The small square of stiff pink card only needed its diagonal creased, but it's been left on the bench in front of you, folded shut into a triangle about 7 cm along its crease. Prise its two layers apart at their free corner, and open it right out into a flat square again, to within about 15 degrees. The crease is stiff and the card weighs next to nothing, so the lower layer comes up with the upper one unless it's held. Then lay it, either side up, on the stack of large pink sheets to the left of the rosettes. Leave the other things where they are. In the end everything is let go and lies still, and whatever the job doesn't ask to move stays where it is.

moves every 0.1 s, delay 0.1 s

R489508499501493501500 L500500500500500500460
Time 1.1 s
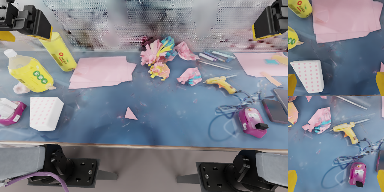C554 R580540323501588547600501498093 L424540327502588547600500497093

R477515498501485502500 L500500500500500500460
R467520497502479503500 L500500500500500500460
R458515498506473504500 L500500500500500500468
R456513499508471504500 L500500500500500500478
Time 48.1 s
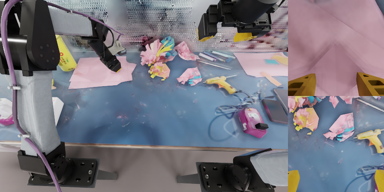C554 R553547335501588547600500498087 L459610378525594521566499424045

L502508500
L502507500
L502506501
L502505501
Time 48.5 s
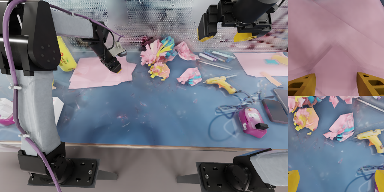C554 R553547335501588547600500498087 L459612378525594521566499424045

L502505500
L502506500
L502506499
L502506499
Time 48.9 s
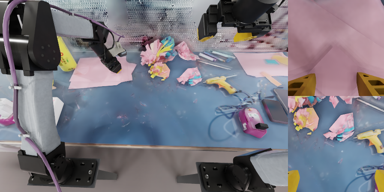C554 R553547335501588547600500498087 L459612378525594522566500424045

L502506499
L502506499
L502506499
L502506499
L502506499
L501505498
L501505498
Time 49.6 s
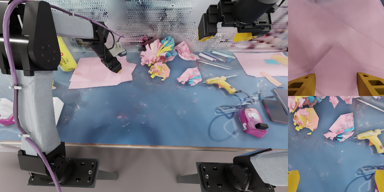C554 R553547335501588547600500498087 L459612378525594523566500425045

L501505497
L500505498
L501505498
L501505498
L500505498
L500505498
L500495498
L500485497
L498469496
L496454495
L493438493
L489425495
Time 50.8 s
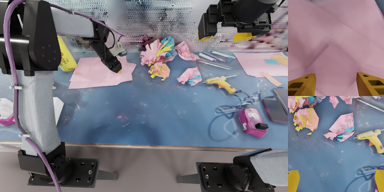C554 R553547335501588547600500497087 L460610377525595519566498425045

L489432496503500500500
L490442497505500500500
L491450498506500500500
L491452500507500499500
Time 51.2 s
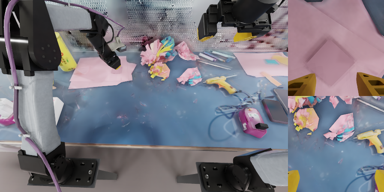C554 R553547335501588547600500497087 L460604375525596515566495425045

L491452502508500499500
L492451504508500499500
L493453505509500499500
L494461506508500499500
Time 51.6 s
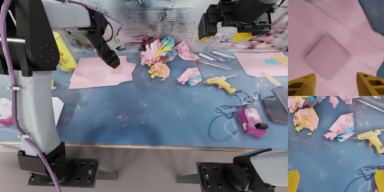C554 R553547335501588547600500497087 L459600375525596515565495424045

L495476503505500499500
L498491501
L501502500
L502505499
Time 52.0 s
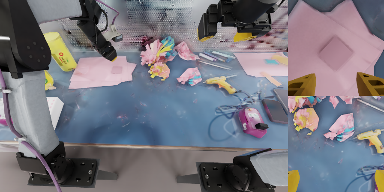C554 R553547335501588547600500497087 L457591376525594522565500424045

L502505500
L502504501
L502504500
L502504500
L502504501
L502504500
L501504500
L501504499
L501504499
L501504500
L500504500
L500504500
L500504500
L500504500
L500504500
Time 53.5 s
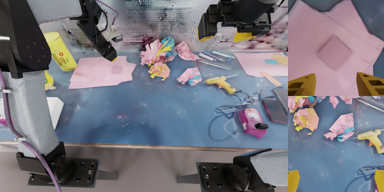C554 R553547335501588547600500497087 L458591376525594521565499424045

L500503500
hold
hold
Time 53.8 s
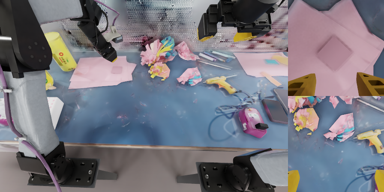C554 R553547335501588547600500497087 L458592376525595520565499424045

done
